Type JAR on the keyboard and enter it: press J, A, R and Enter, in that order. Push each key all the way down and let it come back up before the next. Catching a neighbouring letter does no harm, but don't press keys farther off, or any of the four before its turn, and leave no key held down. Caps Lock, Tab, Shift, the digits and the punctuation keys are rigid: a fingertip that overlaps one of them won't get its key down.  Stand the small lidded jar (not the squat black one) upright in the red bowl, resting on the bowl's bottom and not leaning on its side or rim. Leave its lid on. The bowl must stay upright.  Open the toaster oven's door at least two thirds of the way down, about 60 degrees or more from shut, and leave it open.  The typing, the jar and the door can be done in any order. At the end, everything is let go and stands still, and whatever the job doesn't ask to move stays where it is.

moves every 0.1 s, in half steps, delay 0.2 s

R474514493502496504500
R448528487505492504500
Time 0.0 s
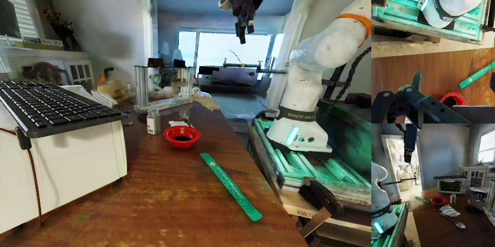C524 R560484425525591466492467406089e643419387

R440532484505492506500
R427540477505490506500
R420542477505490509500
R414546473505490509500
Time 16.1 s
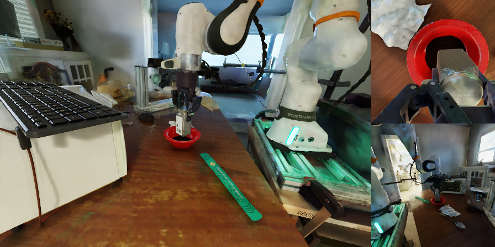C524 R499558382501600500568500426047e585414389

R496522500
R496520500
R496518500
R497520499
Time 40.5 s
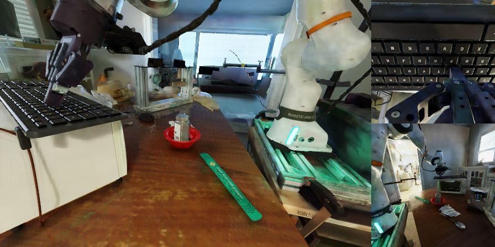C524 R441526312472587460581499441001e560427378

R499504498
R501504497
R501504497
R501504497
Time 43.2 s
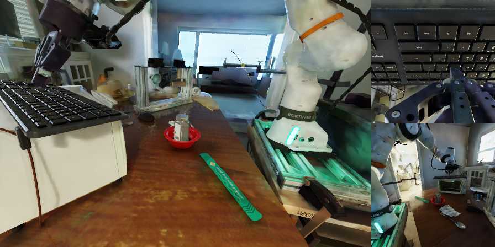C524 R417522333471586458580498441001e549436384

R470490529
R475486526
R477484525506498499500
R482484525506498499500
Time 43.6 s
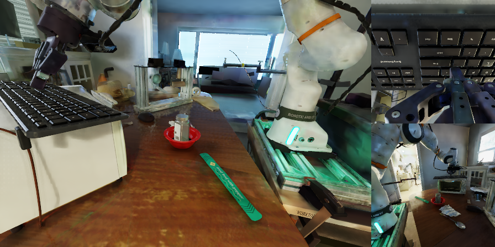C524 R412525336471586457580498441001e545440385

R482484525506498499500
R483484527507498501500
R487482523506498499500
R492480520506498499500
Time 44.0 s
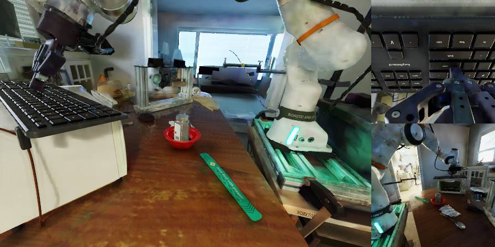C524 R410526338470585457580498441001e543442385

R495478516506498499500
R497478515506498499500
R498478514508498498500
R498478514508498498500
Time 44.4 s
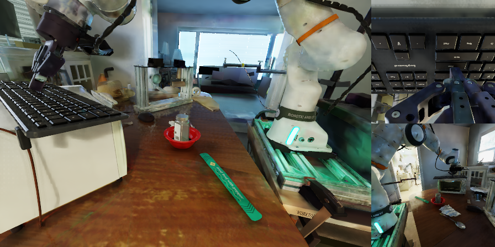C524 R409526339470585457581498441001e542443386

R500480513506500499500
R500486509
R504492503
R504494500
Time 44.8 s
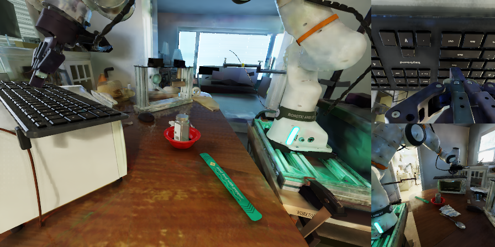C524 R408524341471586458581500442001e542443386

R505496497
R506496499
R505496502
R504498503
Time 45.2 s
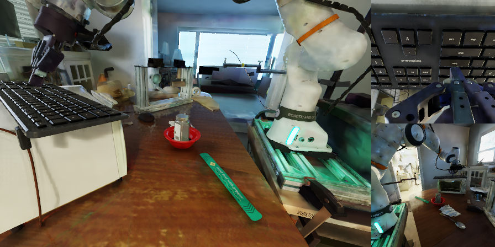C524 R408524340471587459581500441001e542443385

R504500503
R505502502
R504502500
R504502500
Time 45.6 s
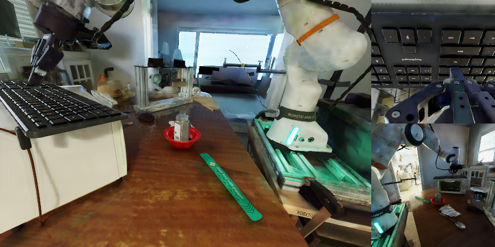C524 R408523341471587460581500441001e543443385

R504502500
hold
hold
hold
hold
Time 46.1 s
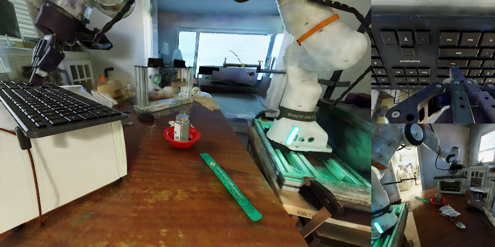C524 R409524341471587460581499441001e543443385

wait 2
R496506500
R496512500
R494518501
R493522499
R488522499
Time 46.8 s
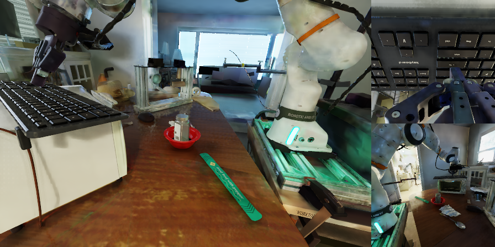C524 R409524341472587460581499441001e543443385

R487518498
R486514498
R485512497
R485510497
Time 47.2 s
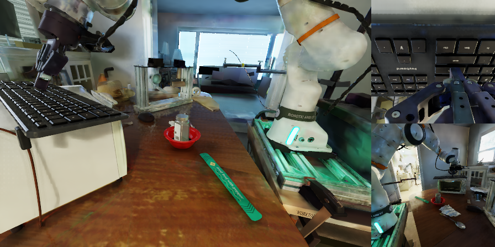C524 R410526341472587460581499441001e543443385

R485510497
R485510497
R485510497
R489508497
R491506496
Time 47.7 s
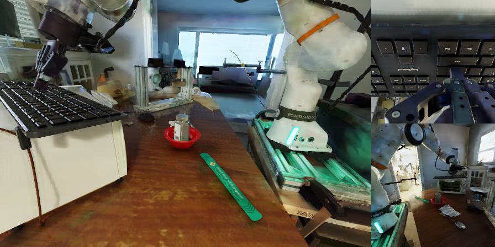C524 R409527341471587460580499440000e543443385

R493506495
R493506495
R495506496
R498506496
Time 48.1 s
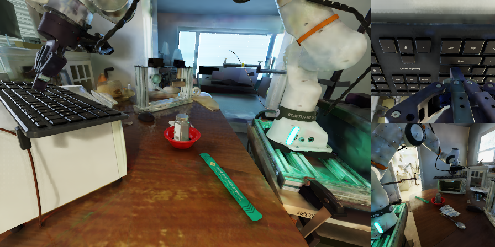C524 R408526341470587460581500441000e542443385

R501506497
R501506497
R501506497
R502506499
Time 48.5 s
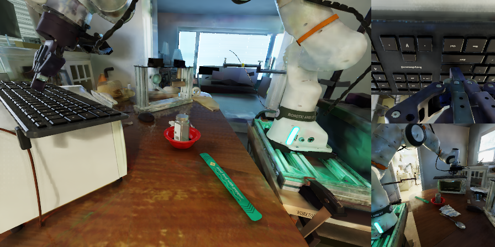C524 R408526341470587460581500441000e542444385

R504506498
R504506498
R504506498
R504506498
R504476498
R504446498
R504446500
R504450500
R508458503
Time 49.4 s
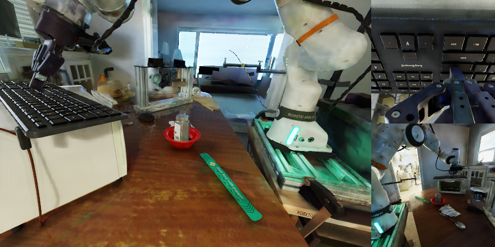C524 R407525340470586459581500441000e542444385

R511466503
R511468503
R511468503
R511470503
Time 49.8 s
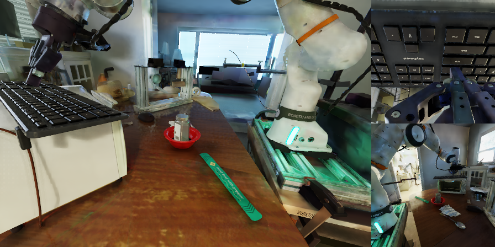C524 R407524340470586459581500442000e542444385

R511476503
R510486506
R506496508
R504506507
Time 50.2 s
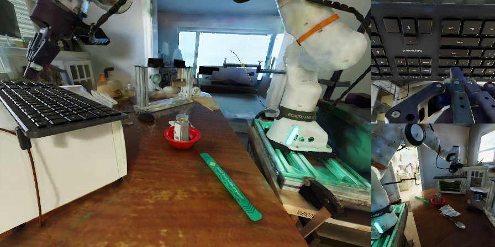C524 R407520340471586458581500442000e543443385

R504510507
R505510504
R503506501
hold
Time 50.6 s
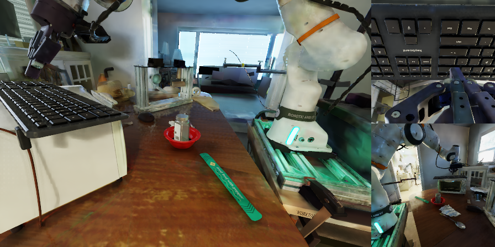C524 R408519340471586459581499441000e543442385

hold
hold
hold
hold
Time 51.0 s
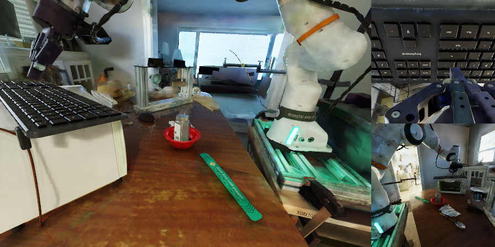C524 R408520341471587459581499441000e543442385

hold
hold
hold
R503500510501512497540
R509498518498524492540
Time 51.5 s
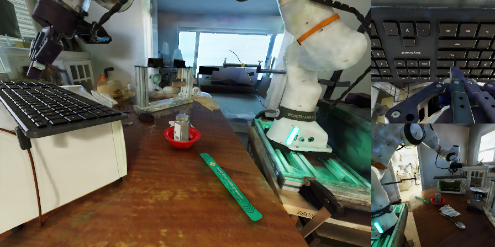C524 R408520340471587459581499441000e544442385

R520496526498536488540
R527494531496544484540
R533492532498548483540
R536492533497550481535
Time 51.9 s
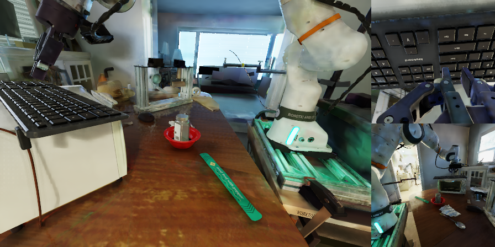C524 R409520343470588462573496432025e545440385

R536494533497550481526
R536494533497550481518
R536496533497550481509
R536496533497552481500
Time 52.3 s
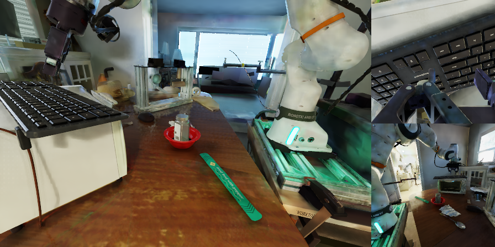C524 R413519348469590469552489415060e549436383

R536498531497552481500
R538498530497550481500
R536498526494550480500
R535498524496550480500
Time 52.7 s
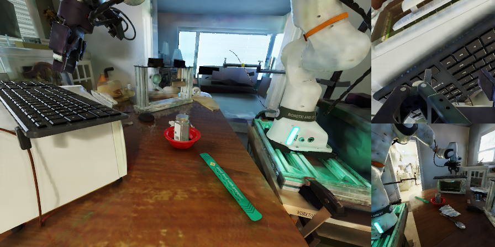C524 R417518354469592476526484405065e553432382

R535500520495550478500
R534502518495548478500
R532504515494548476500
R531504515494548476500
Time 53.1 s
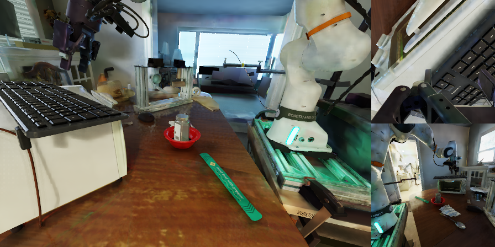C524 R421517359472594482494480402065e556430381

R533508519496548475500
R534512523497548477500
R541524531497548477500
R547534534497546477500
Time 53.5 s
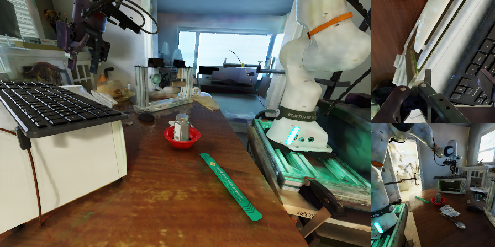C524 R424518363476596486470479407065e557429381

R540530524497534481500
R537534519498528483500
R532532510497526486500
R531532507497524486500
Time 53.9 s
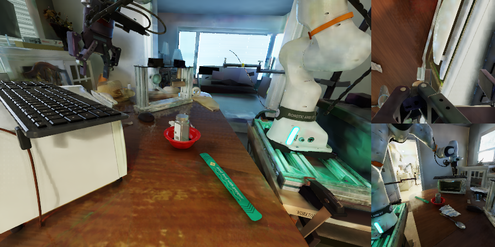C524 R429522369481598489448481417065e557429381

R527528504497520486500
R520520499497512490500
R516516496497510490500
R515516494497510490500
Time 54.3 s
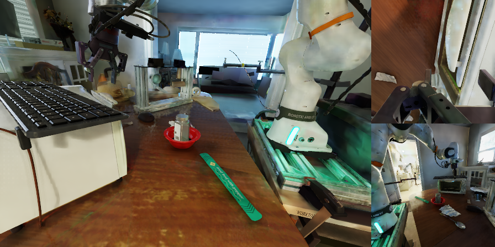C524 R432527373485598491437483424065e557429381

R512516493497510490500
R512518493497512490500
R512520493497512490500
R511518492497510490500
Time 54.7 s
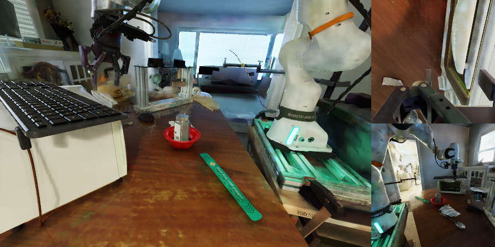C524 R434529374486599491431484429065e557429381

R508514489498504492500
R504510486496500493500
R502508486497498495500
R502506486497498495500
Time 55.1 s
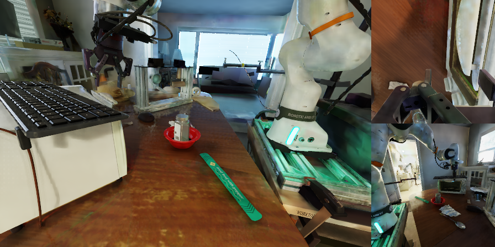C524 R435530375487599492428485433065e557429381

R502506486497498495500
R500506487
R496504488
R491502491
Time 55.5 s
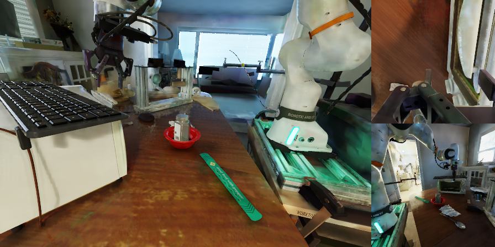C524 R436531375489599492428486432065e557429381

R491500496
R492500497
R496500500
hold
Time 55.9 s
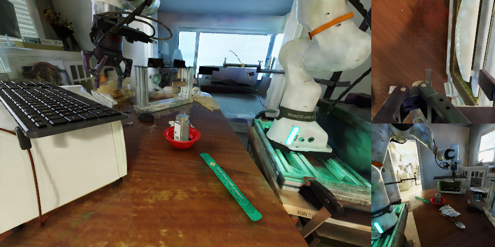C524 R435531373490599491428486433065e556429380

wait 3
R515510485
R526520468500498500500
R526530468
R523534475
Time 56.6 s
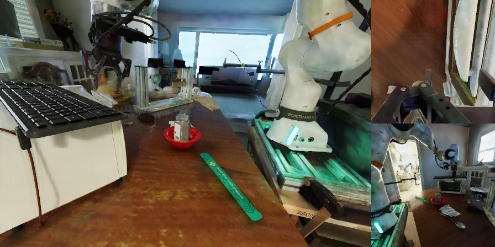C524 R435532373490599491428486432065e556430380

R513530486
R506526495
R503520496
R500516496
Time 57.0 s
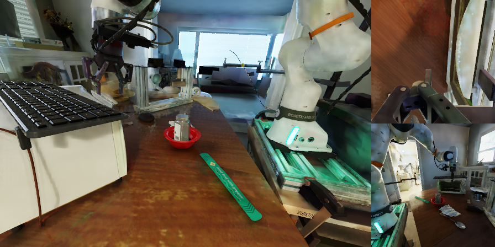C524 R438536370492599491429488431065e556430379

R504512498
R507510501
R516510510498500505500
R521510514497500506500
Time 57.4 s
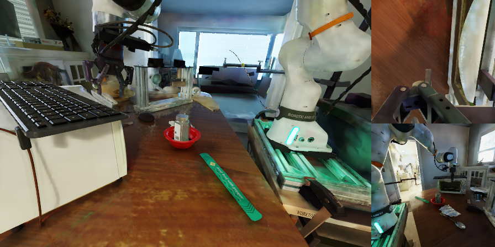C524 R438538370492599491428488431065e555430379

R525506518497500508500
R524502517497500508500
R528498515497500508500
R530498514497500506500
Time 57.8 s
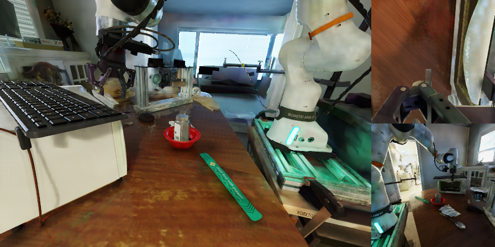C524 R439540372491599490428487431065e556430379

R531498515497500506500
R531498515497500506500
R527498513497500508500
R523496506499500507500
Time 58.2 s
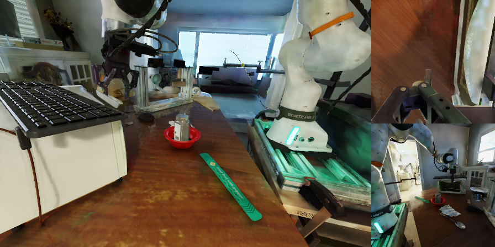C524 R441540374491599489429486432065e557429380

R520496503499500507500
R516494501
R515494499
R514494497
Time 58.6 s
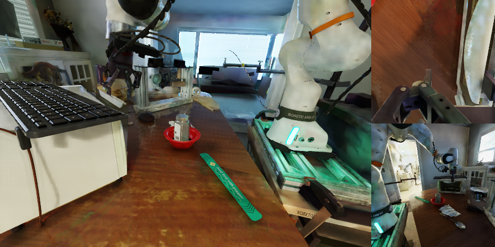C524 R442541375490599488429485432065e558428381

R514494497
R514496497
R512496498
R509498500
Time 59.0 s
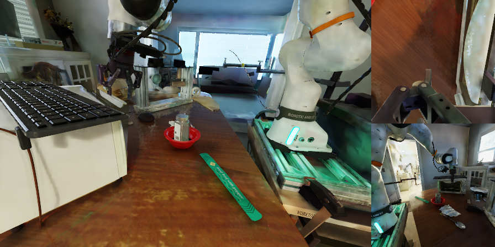C524 R443540375488599488429483432065e560427381

hold
hold
R495504503
R495504503
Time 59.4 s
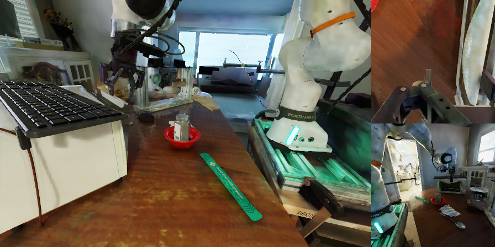C524 R445539374487598488429482432065e561425382

R495504503
R495502503
R495502503
R494502501
R494502501
R493488499
R493474499498500501500
R493466499
R497460499496500502500
R498464492
R496470484
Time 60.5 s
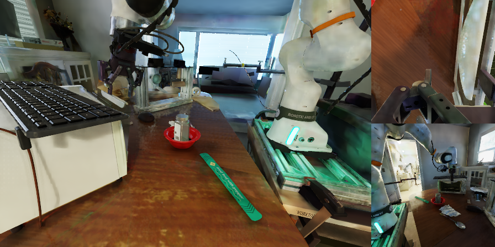C524 R443537375485598488429481432065e562425382

R490480476496500497500
R488490473
R490512476496502497500
R491534482
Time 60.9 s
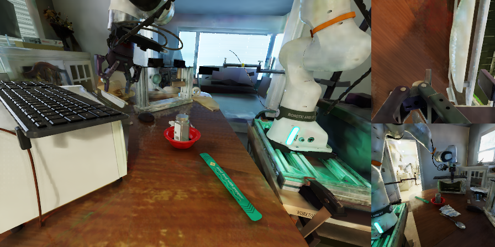C524 R441534374484598487430479432065e562425382

R493550486495504498500
R490558489496504500500
R491548491494504501500
R495534496495502503500
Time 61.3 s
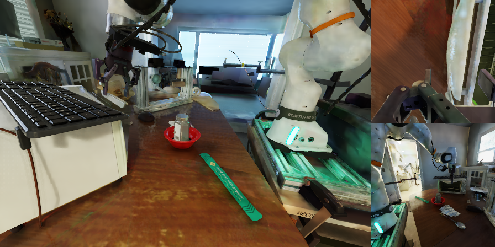C524 R441538372484598486430479431065e560426382

R504524503490502507500
R513520507486500512500
R523522513482500514500
R531522515482500516500
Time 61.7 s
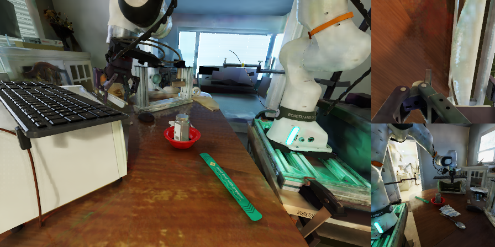C524 R440544372482597485430477432065e558428382

R536522517480502517500
R541520517478502518500
R541520517482502516500
R539522518483500516500
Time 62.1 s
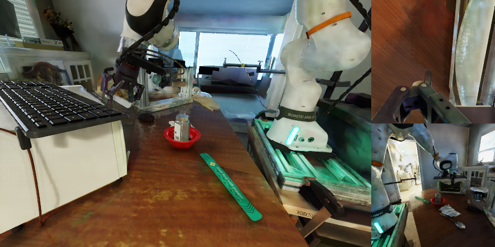C524 R441549375475594476433465435065e558428385

R537522514485500515500
R533522512485500515500
R532526513486502516500
R527530513486502516500
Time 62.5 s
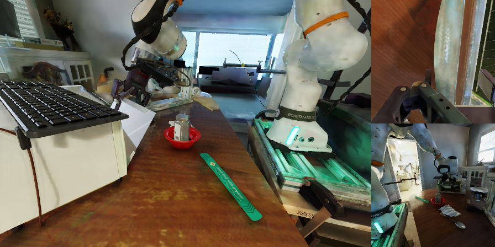C524 R446555378467588467436453439065e558428390

R523536510486502516500
R521540509485502515500
R515544508487502514500
R512544505489502510500
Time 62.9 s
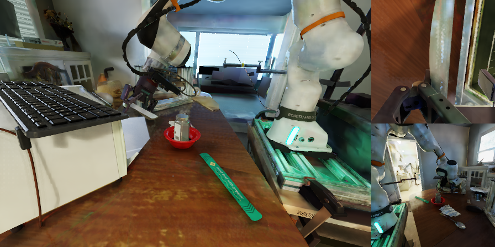C524 R449559381460583462440445442065e557428394

R507542501493500508500
R503538496496500505500
R497532495
R492528493
